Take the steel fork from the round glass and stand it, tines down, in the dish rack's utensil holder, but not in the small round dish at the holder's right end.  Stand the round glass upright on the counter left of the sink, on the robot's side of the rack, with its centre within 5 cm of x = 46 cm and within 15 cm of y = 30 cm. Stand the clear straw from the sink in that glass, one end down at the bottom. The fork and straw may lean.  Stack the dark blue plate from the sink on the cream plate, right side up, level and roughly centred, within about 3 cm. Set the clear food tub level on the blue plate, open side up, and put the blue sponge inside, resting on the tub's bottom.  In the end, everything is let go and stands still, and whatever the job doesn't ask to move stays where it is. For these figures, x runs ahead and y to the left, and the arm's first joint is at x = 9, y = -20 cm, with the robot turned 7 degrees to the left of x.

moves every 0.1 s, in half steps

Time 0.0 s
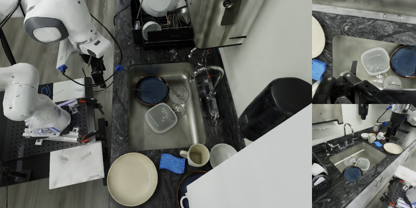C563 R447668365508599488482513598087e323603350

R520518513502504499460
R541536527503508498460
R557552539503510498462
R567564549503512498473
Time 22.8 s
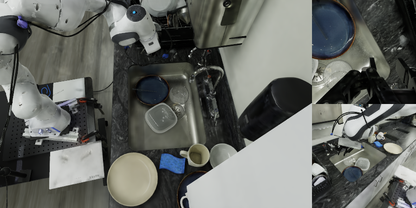C563 R501706433522593530543463582038e388599370

R542558466506510498500
R543562465504510499500
R546562465506510498500
R555564463507512500500
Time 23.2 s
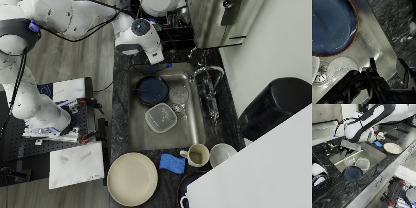C563 R507714427525592531548460578038e394602372

R550556470507510500500
R555558471507510500500
R558560471506510498500
R563564470508512497500
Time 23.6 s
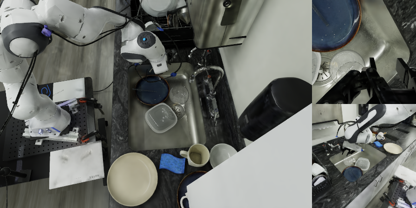C563 R515722420528591532553458574038e400605373

R553556477506510498500
R555560476507510500500
R556560475509510498500
R561562471509512498500
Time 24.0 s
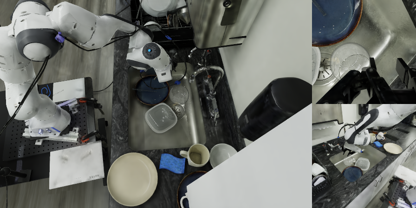C563 R522730414530590532557456569038e408610373

R555556476509510498500
R550552480508508497500
R545546486508508497500
R540540490506506498500
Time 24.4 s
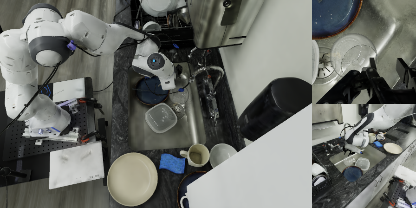C563 R528737409533589533560453565038e414615372

R535534493506506498500
R532530496506504498500
R526524498506504498500
R522522499
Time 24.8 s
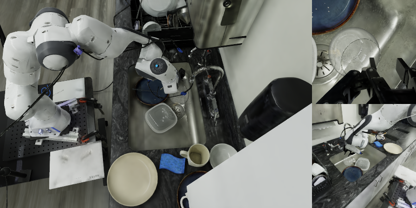C563 R532740407534588533562452563038e418618372

R520520500
R518520501504502499500
R518520501
R516516501
